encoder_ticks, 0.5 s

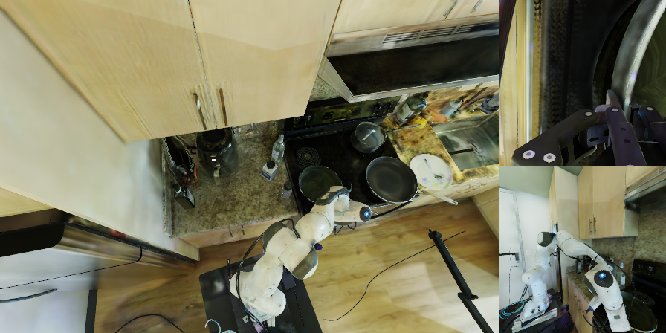R joints -43 22 -27 -114 49 134 -12, 305 -570 108, 44 -1 -90, 90 -4 44, 8. Camera 54 12 1446, 42 -13 -90, -31 -95 0
1564,2294,1736,754,2607,3573,1917,8

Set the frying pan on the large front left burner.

1583,2321,1732,758,2588,3602,1943,0
